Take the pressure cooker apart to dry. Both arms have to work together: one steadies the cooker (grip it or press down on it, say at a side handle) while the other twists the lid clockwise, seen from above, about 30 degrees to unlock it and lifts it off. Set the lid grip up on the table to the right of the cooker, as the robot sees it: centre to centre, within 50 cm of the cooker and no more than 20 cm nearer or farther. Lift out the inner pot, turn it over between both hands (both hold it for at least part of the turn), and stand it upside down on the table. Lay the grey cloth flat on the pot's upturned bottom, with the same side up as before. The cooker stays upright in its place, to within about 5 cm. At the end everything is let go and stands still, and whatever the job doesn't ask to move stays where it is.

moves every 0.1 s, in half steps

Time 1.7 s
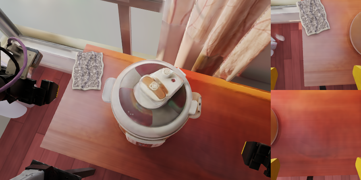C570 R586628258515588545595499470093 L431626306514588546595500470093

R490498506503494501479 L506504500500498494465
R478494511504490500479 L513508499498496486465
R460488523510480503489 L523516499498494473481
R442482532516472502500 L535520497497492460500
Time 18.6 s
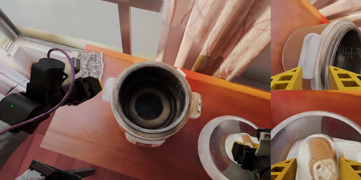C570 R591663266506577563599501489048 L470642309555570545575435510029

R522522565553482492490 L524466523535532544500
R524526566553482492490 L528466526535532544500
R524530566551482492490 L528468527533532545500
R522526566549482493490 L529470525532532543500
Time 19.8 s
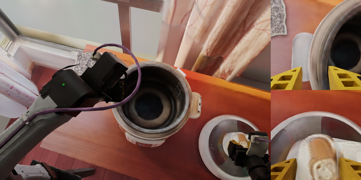C570 R597681270511571570599496489048 L482641309513589543599490491029

R491510542531482503490 L522488523520528522500
R489508537529484503490 L525492524517526517500
R490508534527484504490 L531496522516528513500
R490508534527484504490 L535500523515528511500
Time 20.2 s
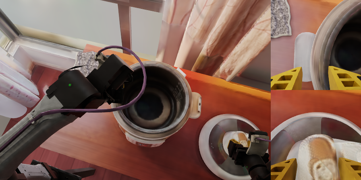C570 R598681271511569571599496489048 L482642309508589544599496490029

R490508534527484504490 L535500523515528509500
R489508530525484503490 L533498523514526507500
R486506525521486504490 L531498524514526507500
R486506519515488505490 L529496525514526507500
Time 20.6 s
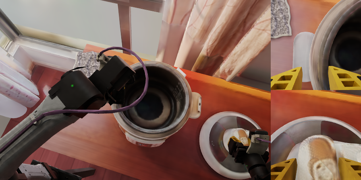C570 R598681274509563577600496492048 L482642309508589545599497489029

R486506512509492505490 L529496525514526507500
R486506508507492506490 L529496525513526506500
R486506503504494505490 L531496524513526506500
R487506501502496506490 L531496522513524506500
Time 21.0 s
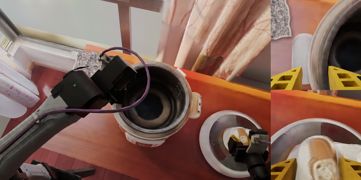C570 R598681275508560580600496494048 L483643309507589546599498487029

R487506501500496506490 L525492520512522504500
R488506498498498505490 L517490515510518503500
R488504498498498505490 L509488511507514501500
R490506497498498505490 L505492507503512503500
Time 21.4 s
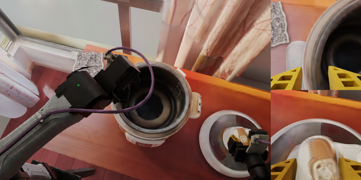C570 R598681275507559580600496494048 L486643311510587548598500481029

R490506497498498505490 L501494504501508504500
R490504497498498505490 L499494503
R490504497498498505490 L498496501
R490504497498498505490 L497496499
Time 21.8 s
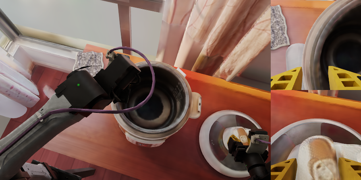C570 R598681275507559580600496494048 L486642312510587549597501477029

R490504497498498505490
R490504497
R490504497 L497502497
R492504497 L497504497
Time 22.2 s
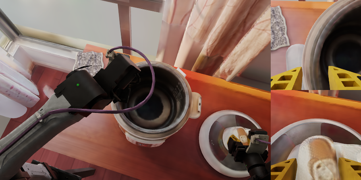C570 R598681275507559580600496495048 L487642312511586549597501477029

R493504499 L497504497
R493504499 L497504497
R495504498 L499504496
R495504498
R495502498
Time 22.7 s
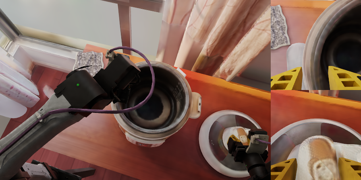C570 R598681275507559580600496495048 L486642311510587549597501477029

R496502500
R496502500
R496502500
R496502500
R496502500
R497502499
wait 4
R500496500499502503524 L500504500
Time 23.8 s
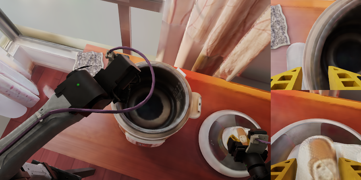C570 R598681275506559580600496495049 L486642311510587549597501478029

R501490502499502503524 L500506500
R503490501498502501521 L503514501
R523492499497506488500 L503520501
R525472498500506483500 L504526500
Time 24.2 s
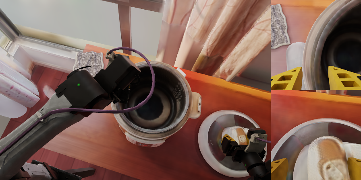C570 R594680276499560580600506497071 L486643311509587548597502478029

R526454496501506482500 L505530502
R528426495501506480500 L506524504
R533400495504506477500 L507520506504500494500
R542384502508506471500 L509514505504500494500
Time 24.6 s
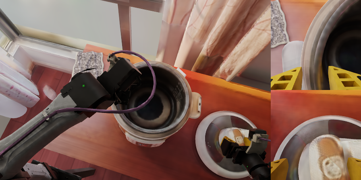C570 R591676273493565576599514497071 L486648311508588547597503478029

R546368507514504464500 L508506503504500494500
R550368506513506462500 L506498504504500494500
R553380502511508463500 L503498503504500494500
R536386498511510474500 L503498503505500496500
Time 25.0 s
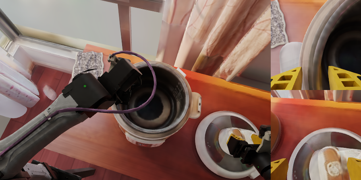C570 R590662273491563577599516499071 L486648312509588547597502478029

R520390496510510483500 L504498500
R518406497511512485500
R502416499512512493500
R489428500513512501500 L500494500
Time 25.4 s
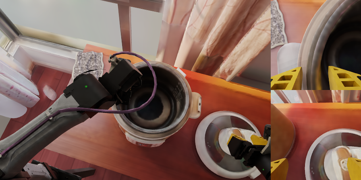C570 R583653272483563576596528498071 L487649312509587548598502478029

R477430501515512509500 L500490500
R474424504518514512500 L497490499
R474422506519514514500 L497490497
R473424509519516516500 L497492497
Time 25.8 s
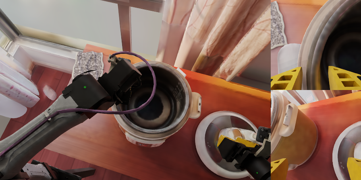C570 R571648270469558575586551496071 L487648312510587549598501478029

R476432510520516518500 L499496498
R477436513520516518500
R480446515521516520500 L500502500498500501471
R479454517521516520500 L500502500498500501471
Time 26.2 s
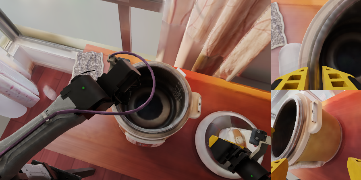C570 R559642268457550575569572492071 L487648312511587549597501478013

R483456522523518519476 L498502501499500503488
R487450527527520519476 L500502500498500501489
R491446532531520518487 L500492500498500501489
R493444535533522519500 L500484500
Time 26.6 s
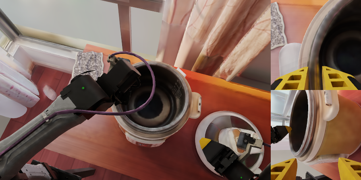C570 R549642266446540574547587487048 L487648312511587549597501478013

R494440539533522519500 L500464500
R494436539536524520500 L501446502
R495432541539526521500 L504434505
R498430542541528522500 L503428507
